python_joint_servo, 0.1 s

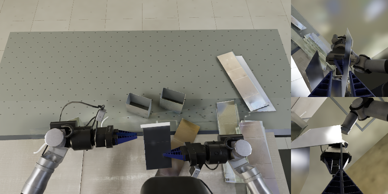R joints -15 -44 14 -103 -135 69 47, 288 -39 245, -9 100 0, -71 -6 70, 2. L joints -22 55 -10 -102 141 63 120, 351 78 295, 9 -100 1, -64 -5 77, 29. Camera 62 36 1174, 46 0 -89, -1 -100 0
right.servo_j([-0.266, -0.772, 0.243, -1.790, -2.355, 1.211, 0.826])
right.gripper.move(0.002)
left.servo_j([-0.379, 0.966, -0.181, -1.773, 2.463, 1.102, 2.099])
left.gripper.move(0.029)

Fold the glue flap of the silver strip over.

right.servo_j([-0.248, -0.758, 0.255, -1.769, -2.348, 1.227, 0.795])
right.gripper.move(0.000)
left.servo_j([-0.449, 0.977, -0.166, -1.777, 2.456, 1.079, 2.082])
left.gripper.move(0.030)
